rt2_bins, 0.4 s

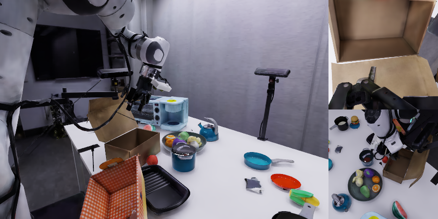R 461 325 243, -40 17 -90, -85 -45 29, 87. Camera 105 -411 458, 57 78 -25, 81 -59 -3

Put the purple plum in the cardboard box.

0 199 104 85 79 109 184 0
